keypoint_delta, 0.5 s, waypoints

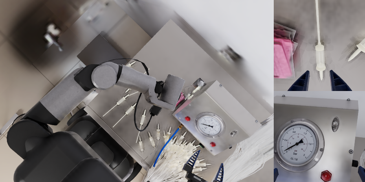R 304 1021 -227, 47 28 84, 87 1 -50, 102. L 143 1163 61, 4 100 8, -87 0 50, 26. Camera 1232, 1 100 5, 100 -1 0

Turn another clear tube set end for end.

L502518502497500502505500498
